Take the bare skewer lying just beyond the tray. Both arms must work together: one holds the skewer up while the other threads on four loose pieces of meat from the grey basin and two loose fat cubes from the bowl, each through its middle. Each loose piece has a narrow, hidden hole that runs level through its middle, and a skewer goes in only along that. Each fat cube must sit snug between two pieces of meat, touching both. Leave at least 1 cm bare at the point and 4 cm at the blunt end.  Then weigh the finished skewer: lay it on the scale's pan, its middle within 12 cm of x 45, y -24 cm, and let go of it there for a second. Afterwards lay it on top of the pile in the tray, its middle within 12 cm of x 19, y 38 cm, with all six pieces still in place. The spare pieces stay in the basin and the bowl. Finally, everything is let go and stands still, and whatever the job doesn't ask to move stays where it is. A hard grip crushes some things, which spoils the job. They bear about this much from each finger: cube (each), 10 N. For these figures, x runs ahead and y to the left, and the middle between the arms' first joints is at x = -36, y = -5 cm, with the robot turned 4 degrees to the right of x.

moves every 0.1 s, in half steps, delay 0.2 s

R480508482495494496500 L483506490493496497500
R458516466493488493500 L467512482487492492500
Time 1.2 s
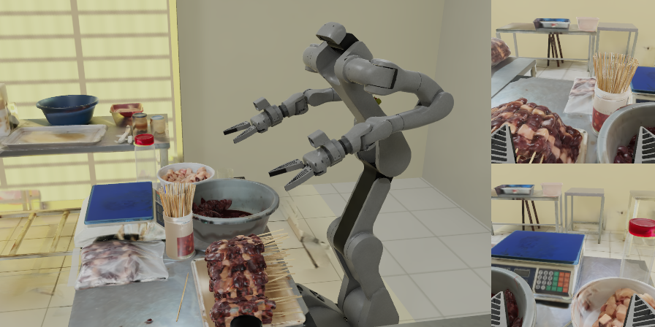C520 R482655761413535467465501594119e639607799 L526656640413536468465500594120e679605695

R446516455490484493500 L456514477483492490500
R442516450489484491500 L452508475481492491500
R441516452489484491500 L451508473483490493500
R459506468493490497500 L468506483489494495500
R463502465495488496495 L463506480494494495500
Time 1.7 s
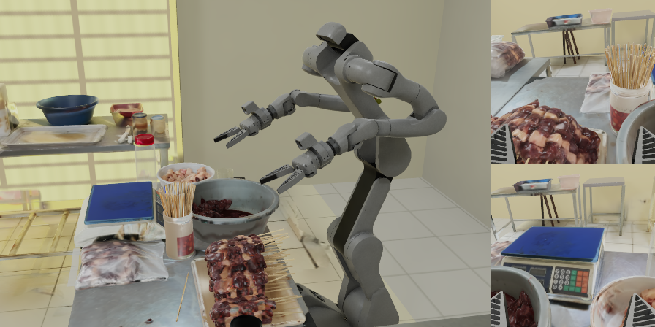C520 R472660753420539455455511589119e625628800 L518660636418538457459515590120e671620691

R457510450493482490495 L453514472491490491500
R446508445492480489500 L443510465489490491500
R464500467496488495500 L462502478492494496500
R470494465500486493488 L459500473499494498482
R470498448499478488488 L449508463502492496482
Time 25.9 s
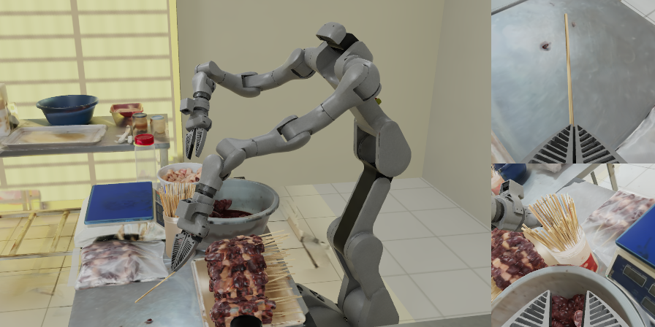C520 R451653694493565425417538541032e506619811 L445706589461581456417490555000e549631667

R516494464e478478486 L531458527507506517500
R518490457503498498500e475470489 L532448534507508520500
R501476460503500500500 L536458543508510521500e570550521
R505476452503500498500 L539464551508510524500e581554520
R515484455 L548480537506506518500
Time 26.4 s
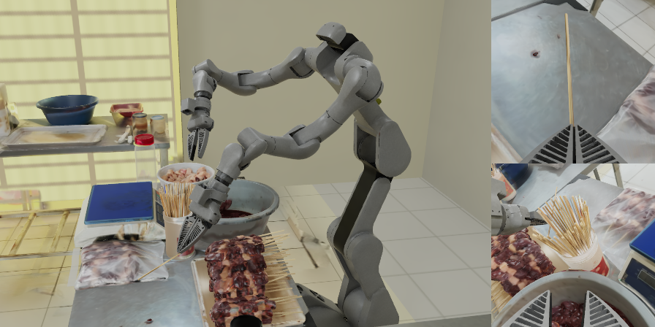C520 R455651686495567426419540542032e502616806 L450694595447576464423474559000e559640671

R516484457503498498500e477470482 L543478543506508518500
R519488454504498495500e476464483 L537468552509510523500
R498472460 L537474548508508521500e577530514
R504476458500502500500 L537474545507508520500e583528512
R515486455503500498500 L543472543505508521500
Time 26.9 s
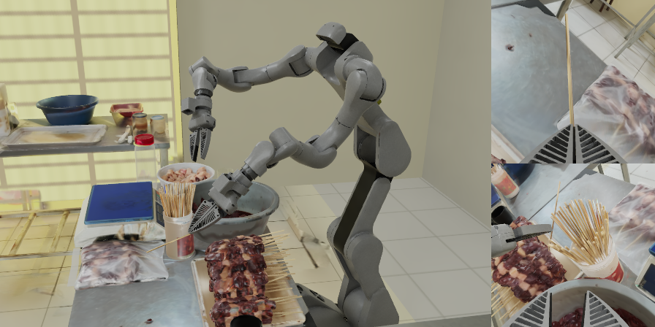C520 R458648675497570428420541543032e496610798 L458684608429565474436455562000e577649677

R515486455e481472470 L539472541507508520500
R515484455502500496500e482468471 L538472542507506520500
R507476455 L536466550507508520500e584510518
R509478454502500499500 L537464552508508521500e594508511
R515486455503498498500 L544472540504506519500
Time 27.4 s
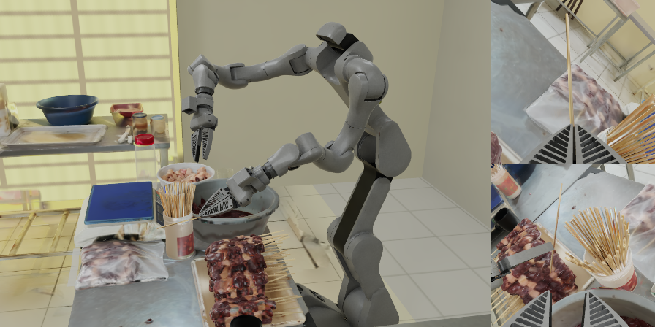C520 R462646665499572430421542545032e493606791 L465675620415551484452439563000e595654682

R515486455503498498500 L540468545504506519500
R517486456502500496500e489472464 L537464552506508518500
R512490472e492476481 L523478535504504512500e562494500
R502484472502500499500 L524478530503504510500e570492494
R512488465 L532472541505506514500
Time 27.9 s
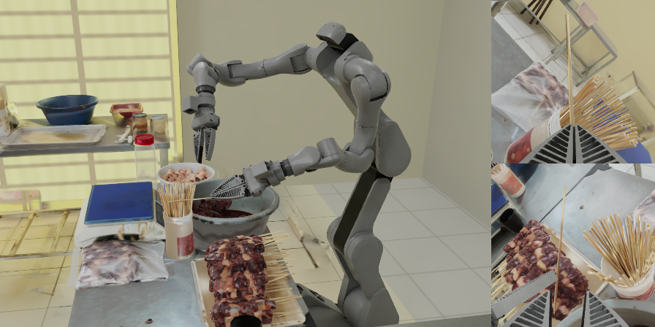C520 R465643655501573432422543545032e490601781 L473665633407535493468428562000e614654687

R518488460503498498500 L532466548506506515500
R512492472 L522476534503504510500e561484496
R510492476 L517480527501504509500e563484482
R510496480503500498500 L519486523500504507500
R509496479 L517486527503502508500
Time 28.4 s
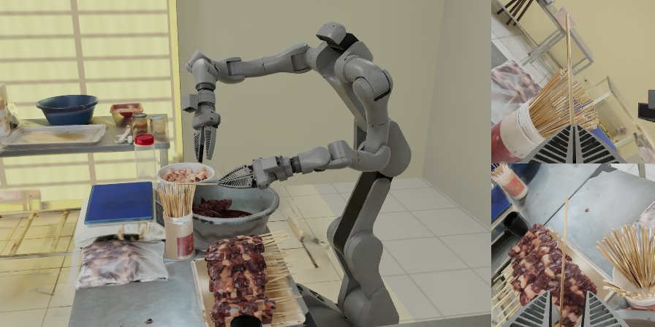C520 R467640647502574433423544546032e489597774 L478657642403524498480423560000e629651687

R506494481 L512482523503502508500
R507498485e497484492 L512486516e539486479
R505498489e496482495 L509488513501502504500e541486471
R501492492 L509494509
R504494492500500497500 L505494511500502503500
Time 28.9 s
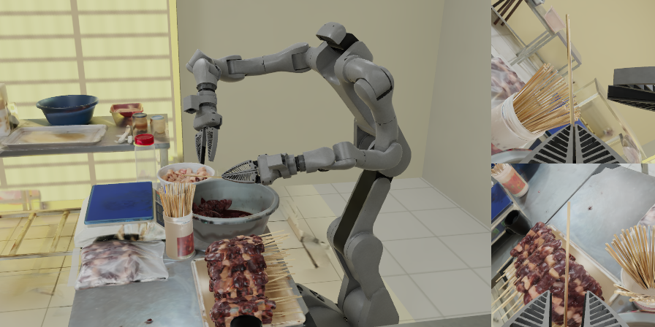C520 R468640643503575434423544547032e489595770 L482654647402518501486420559000e638648686

R506500491 L504490512
R505500494 L504490509501502504500e523490484
R508500494 L504490509e523488481
R506502495 L505500506
R504502499 L504500505
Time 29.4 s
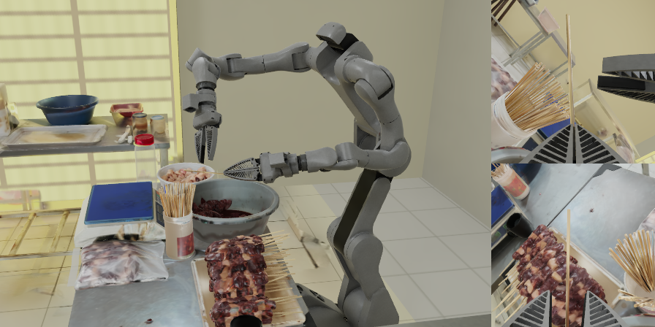C520 R468638642503575434424544547032e489593768 L483652649401515502489420558000e643646683

R503502500 L500496503
R503502500 L500494503
R504504502 L498494501
R504504502 L498494501
R503502500
R503502500
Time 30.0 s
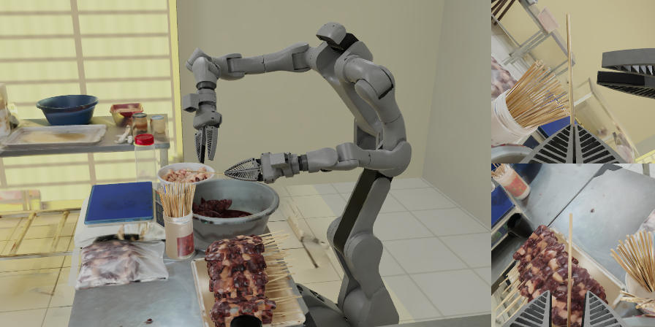C520 R469638641503575434424544547032e489593768 L483652650401515503489420558000e644645682

hold
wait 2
R503514490
R506526484
R502530482
R498520487
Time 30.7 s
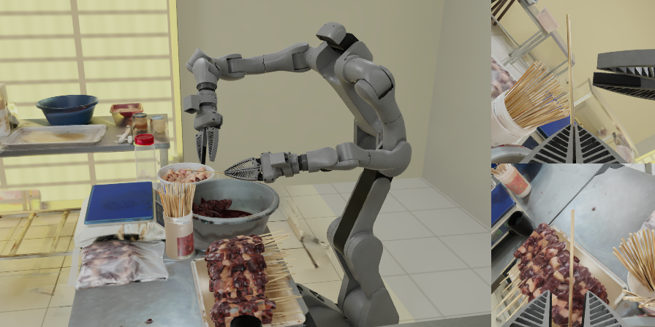C520 R470640640504576435423544546032e490593767 L483652650401515503489420558000e644645682

R496514488
R496514488498502501500
R496512488
R497512490
R496510491
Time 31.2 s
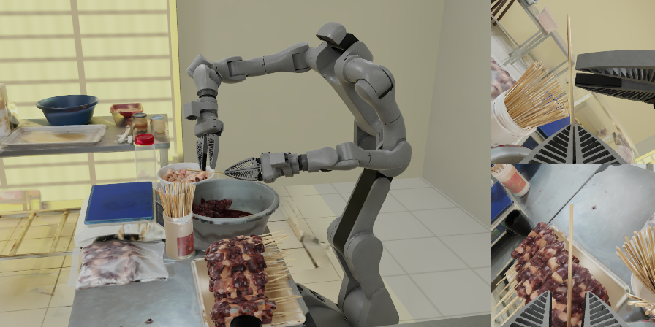C520 R470644637504575434423544546032e491595765 L483652650401515503489420558000e644645682

R495508494
R495508494
R494510492
R495508494
R495504496
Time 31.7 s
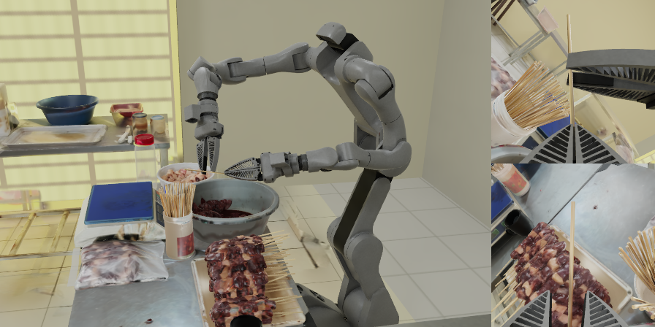C520 R470646635504575434423545546032e491596764 L483652650401515503489420558000e644645682

R494502499
R494502499498502501468
R494502499498502501468
R493500500500502500489
R497498500
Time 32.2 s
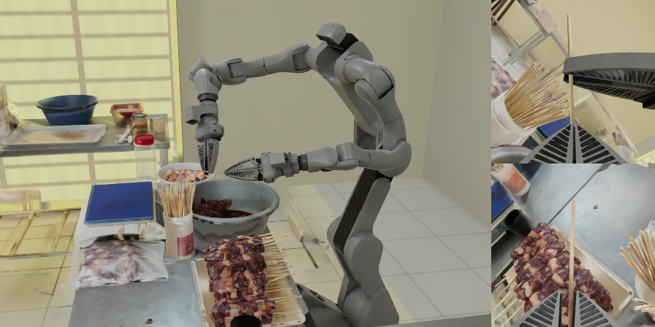C520 R470647635504575434423545546007e491597763 L483652650401515503489420558000e644645682

hold
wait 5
L501502502500500500530
L501502502500500500530
L502502499500500500520
hold
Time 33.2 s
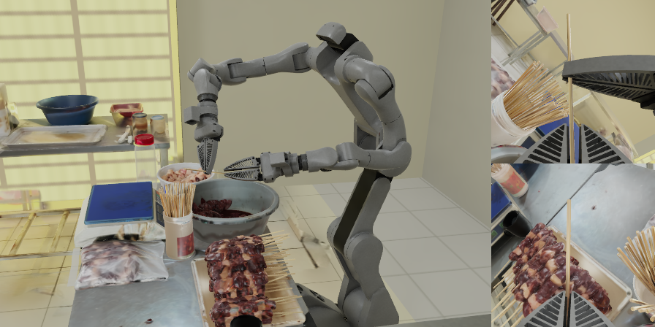C520 R470647635503575434424545547002e491597763 L483652650401515503490419558019e644645682

hold
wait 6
L527498500
R500500500501498502499 L554494500
R499500498501496502499 L555494508484502504500
R498502501504494502499 L544500513469504508500
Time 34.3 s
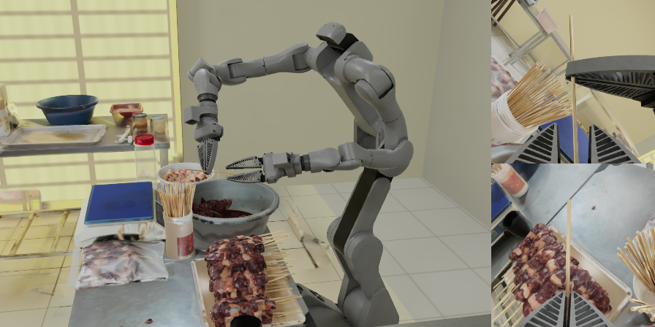C520 R470647635503575434424545547002e491597763 L487652650401515503489420559030e647643683

R498506504505492504499 L534506517463504507500
R498502501502492503499 L527506517463506507500
R498504501502494503499 L523506515466506507500e534472485
R498504501504494502499 L521510515466504507500
R501504502505492504499 L521510515464504508500
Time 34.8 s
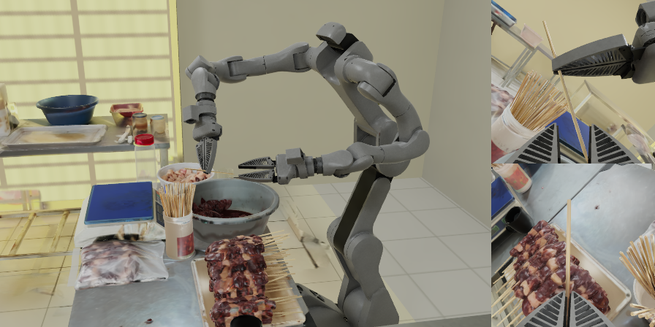C520 R469647635505576435421543544002e491594761 L496652652400509502496439580030e660635684

R501504504505492504499e495474494 L522510514464506508500
R505506511506486505499e495468496 L522510514463506507500
R503500515506482508499 L521508515463504507500
R510504520507480510499 L521508515464504508500
R512508523510480510499 L521508515465506510500
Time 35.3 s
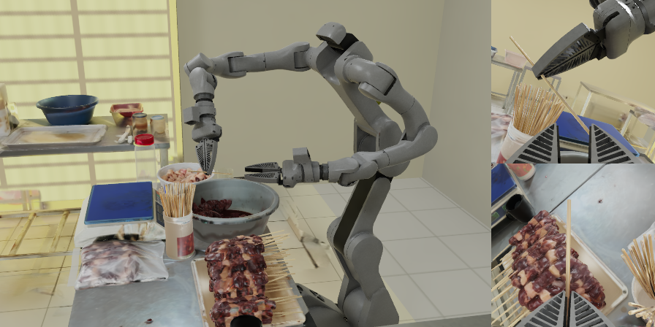C520 R470648636508578438416539538002e491589759 L501654655400503505504470595030e664630682

R514510522510480510499 L519508513464506508500
R512508521509480509499e496460495 L518506512464504508500
R512508523509480509499e496456498 L515504507464504508500
R503494515508480511499 L512504503464504508500
R509500516507480510499 L507500500463506510500
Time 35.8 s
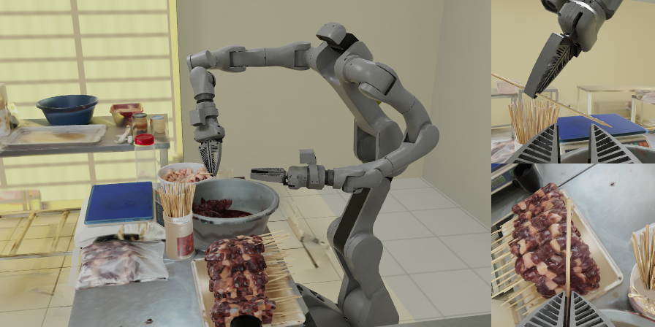C520 R474651642513583446408530524002e491583757 L507656658400498509509504600030e665630681

R510506520509480509499 L504500495463506510500
R509508523509480509499e500464497 L499498491463504510500
R511504519509480509499e500460497 L496496488464504511500
R506496515507480513499 L494494485464504511500
R509500516508480511499 L490494483463504510500
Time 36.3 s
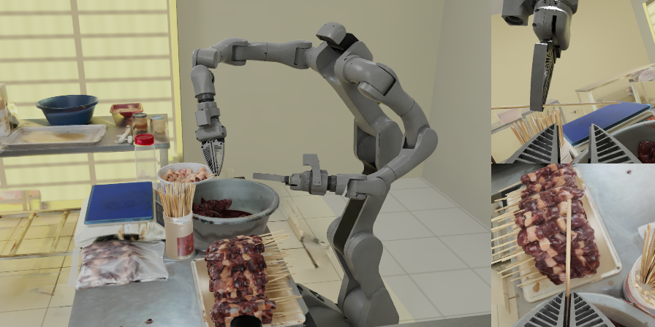C520 R477653647515588455403522509002e490575756 L509658658401495515512538592030e662632677

R511506519509480509499 L490492483463506510500
R510504517507480510499 L491492484464506511500
R508504519507480510499 L491492484464504511500
R510506520509480509499 L491492484463504510500
R510506520509480509499 L490492483463506510500
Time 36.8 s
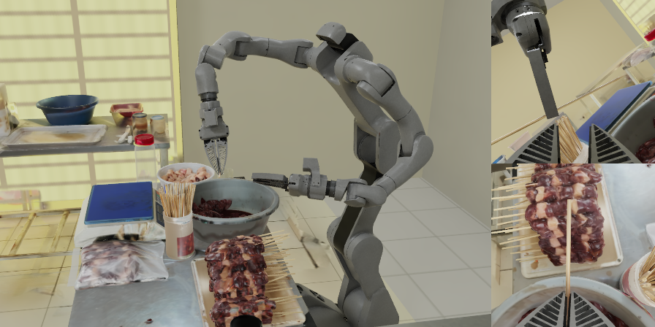C520 R480655651515592463401513493002e491569755 L507658654403494522512567573030e657636671

R510504517507480510499e505470494 L488490484464506511500
R508504519508480511499e505472496 L489490485464504511500
R510502517507478510499 L491490484464504511500
R510506520509478509499 L491490484465506510500e480508472
R510506520509480509499 L489490485464506511500e482504468
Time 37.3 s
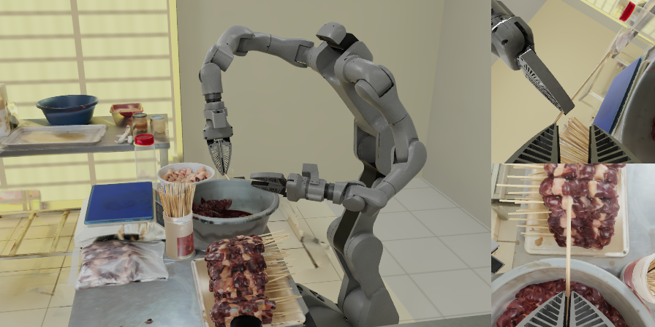C520 R483657656514595472403507476002e492564754 L506658650404496528509589545030e651640666

R509504516507482510499 L492492486465504510500
R504504516506484508499 L492490489473504510500
R503504515507488507499 L493488493479504508500e496494474
R500502510505494504499 L493488497489502505500e511482467
R501502509504494505499 L496496495490502503500
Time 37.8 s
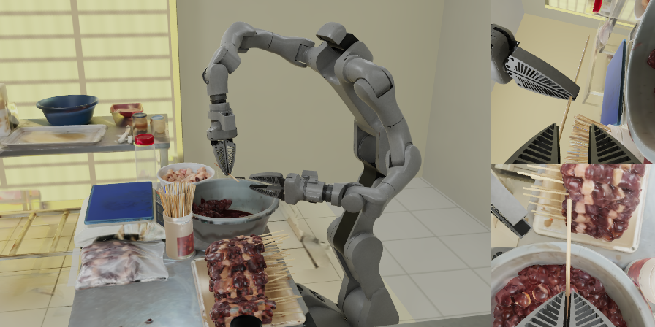C520 R485658660511597480408502461002e493560754 L505658647406498533504598517030e647642661

R499502513504492505499 L497500492485502503500
R498502511504490505499 L496492491482502506500e506484474
R498502511505490506499 L494490495482502506500e513478466
R499502508504494505499 L496496495487502502500
R497500507 L497496500
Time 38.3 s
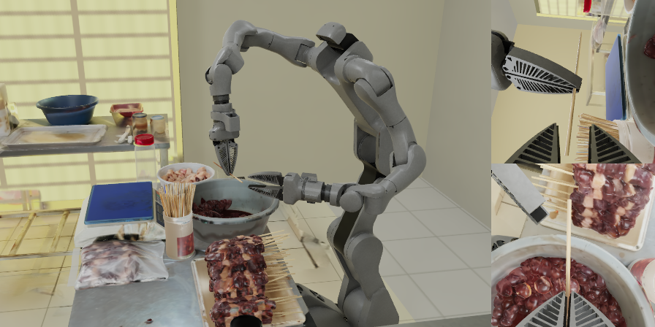C520 R487659662509598483411501455002e493559753 L504658645406499535501600504030e648639656

R495500506 L497494500e504492492
R494500505 L497494500e504494492
R492500503 L497494500
R492500503 L498494501
R494500502 L497494500
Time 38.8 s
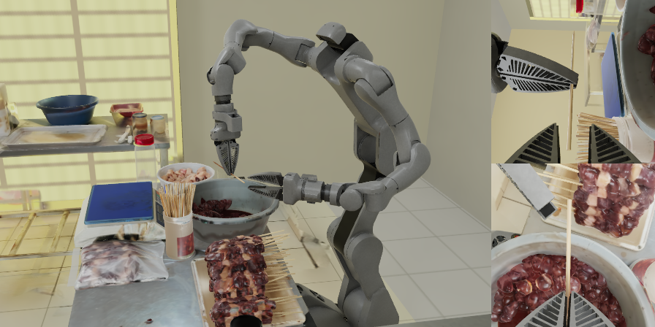C520 R487659663509598484412500453002e493558753 L504658645407501536501600500030e649636652

L497496500
hold
hold
hold
L482500506
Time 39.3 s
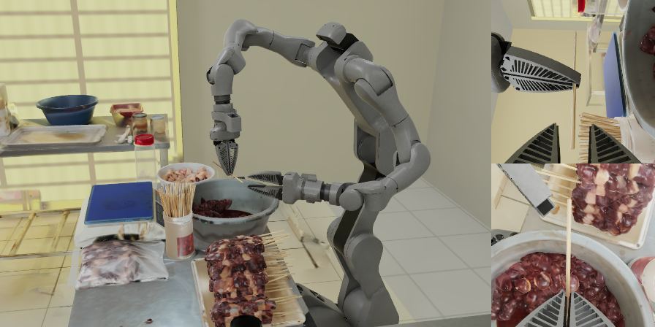C520 R487659663508598484412500453002e493558753 L504657645406500535500600500030e649636652

L468500511498500501500
L466496507e492496481
L475500503e498490477
L483502500
L484502504499500498500
L484500504
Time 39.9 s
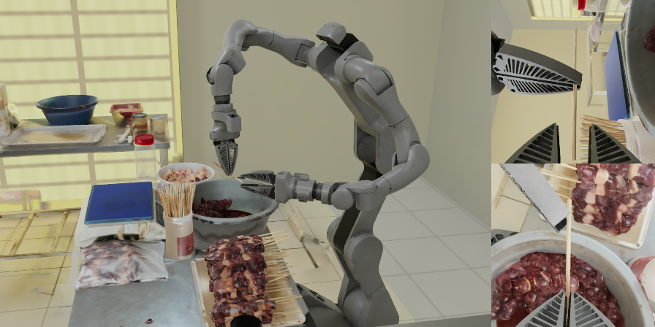C520 R487659663508598484412500453002e493558753 L497657647407500536500600500030e647636649

L488498504
L488498504
L490498503
L488498501e499496491
L487500502e499496491
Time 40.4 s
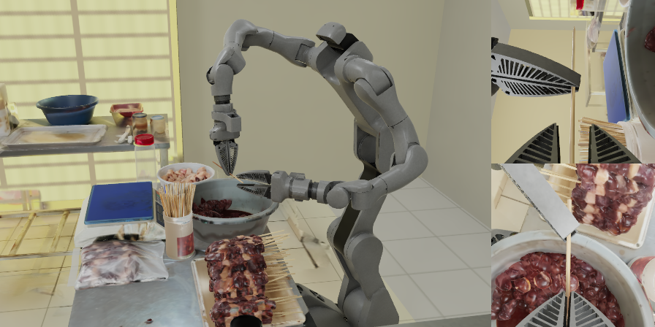C520 R487659663508598484412500453002e493558753 L494658648407501536500600499030e645637649

L493500500
hold
hold
L500498500498500501471
L500498500498500501471
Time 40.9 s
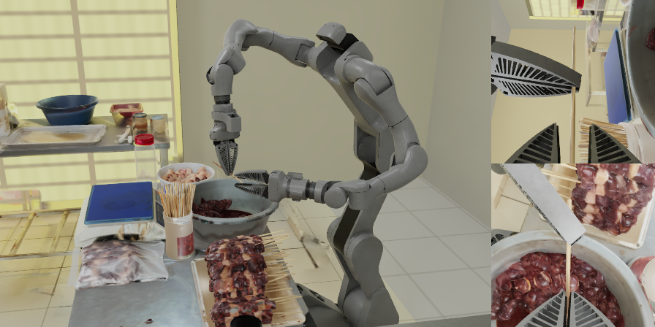C520 R487659663508598484412500453002e493558753 L493658649407500535500600499030e645637648

L499502498499500498491
hold
hold
hold
hold
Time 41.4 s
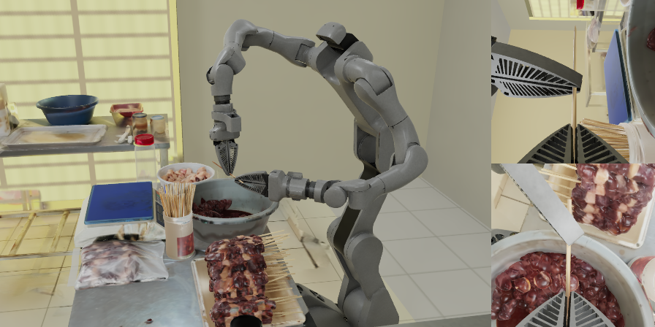C520 R486659663508598484412500453002e493558753 L492657649407501536500600499003e645637647

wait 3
R502500499502500499540
R502500499502500499540
R500500500500500500536
R501500502500500500515
R500500500500500500506
hold
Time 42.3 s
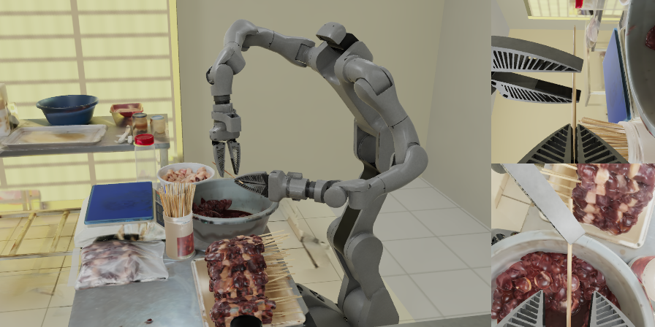C520 R487659663508598485412500453048e494558752 L492657649406501535501600499003e645637647

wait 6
R498494504500504500500 L514498478
R497488510500510500500 L528500453
R494484512500514500500 L533504439
R494482512500516500500 L534504438503500500499
R494482512498516501500 L536502437
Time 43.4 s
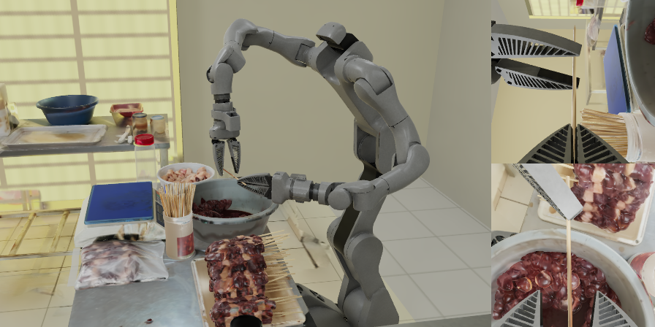C520 R486658664508598485410500456051e493558753 L495657644406501535500600498003e645635645

R496490508500508500500 L522506462e508464463
R497492510500508500500 L523508464e508458460
R495490511501512502500 L536514447
R499488516500516500500 L543518437
R500494510500510500500 L527512466
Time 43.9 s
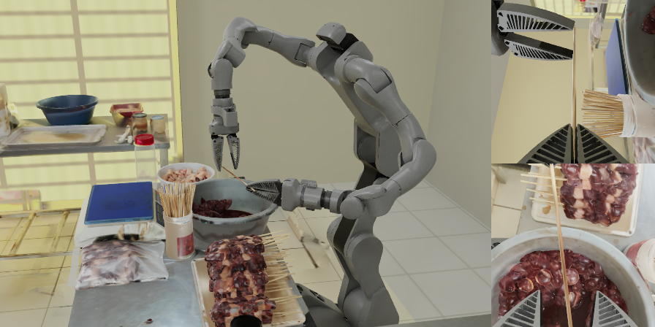C520 R485655666506598483406500467051e493556755 L503657629406499535499600500003e646627636

R504502512500508500500e502486506 L528512467e501462467
R509504513500512500500e502484506 L540516456e498452460
R505498511501514502500 L551532444
R503500510501508502500 L530520466
R508504511500510500500 L532520472
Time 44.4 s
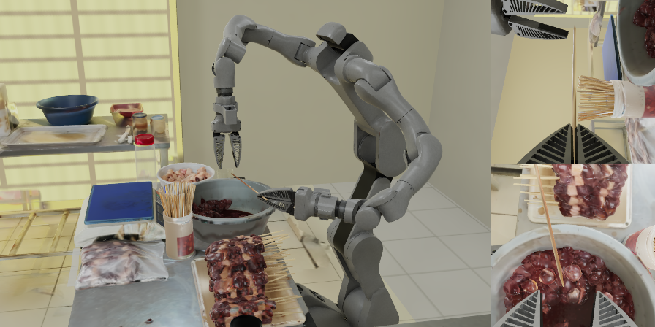C520 R486654669504598483403500477051e492554757 L512660618406499535499600500003e646619629

R515508514500514500500e501484509 L546526465e487468472
R514510517502514499500e504474509 L546528462e482466468
R510502510500516503500 L542528460
R515506514498518501500 L539524462
R518510522500520500500 L525514472
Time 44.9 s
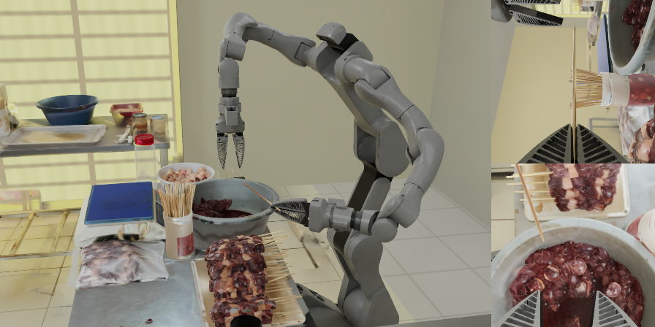C520 R489656672502598483401500489051e492552759 L522665610407499536499600500003e643613623

R518512522500522500500e504474516 L512508486
R515510521501522502500e506468515 L506504495
R513504515500520503500
R517508517498520501500
R517510520500522500500
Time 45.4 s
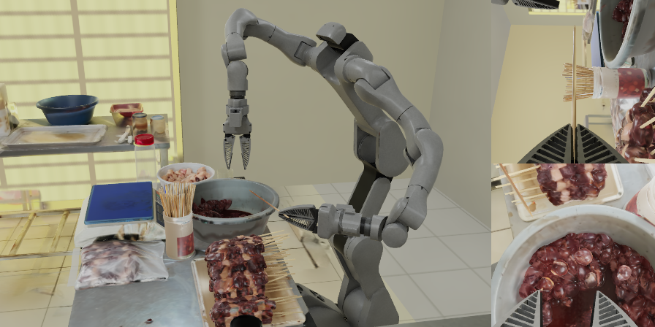C520 R494659677499599483400500509051e492548763 L527668605406501535501600499003e642614623

R516512516500522500500
R517514513500520503500
R516528506498520501500
R516542498500522500500
R513554491500518500500
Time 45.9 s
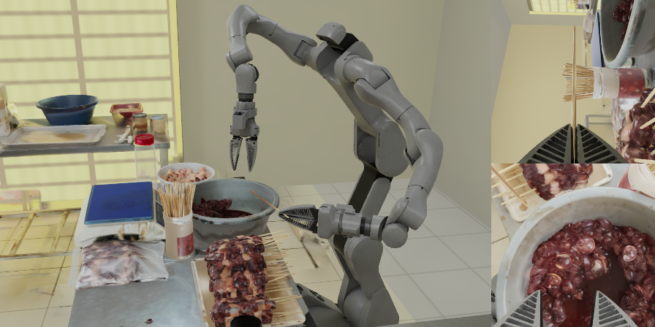C520 R498662681495598483404500528051e493545766 L527668605406501535501600499003e642614623

R513562483500514500500
R513564481502512499500
R512564479502512499500e490564473
R510560480502510499500e490568480
R514552482500510497500
